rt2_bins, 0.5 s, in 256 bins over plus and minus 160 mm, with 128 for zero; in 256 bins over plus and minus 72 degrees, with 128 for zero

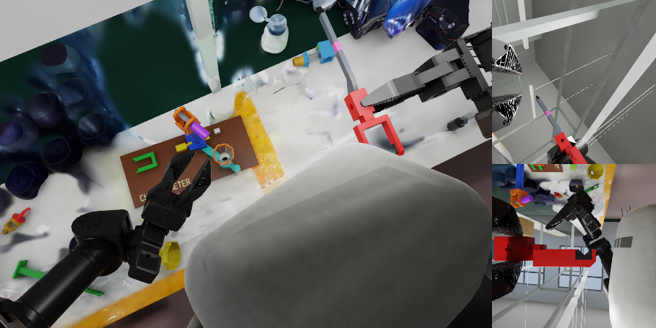R 269 -217 368, -3 100 0, -5 0 100, 30. L 293 70 295, 40 -73 56, -62 -66 -42, 24. Camera 145 34 873, 19 -7 -98, -34 -94 0

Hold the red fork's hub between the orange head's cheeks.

0 124 135 136 137 139 121 255 128 128 128 128 128 128 185
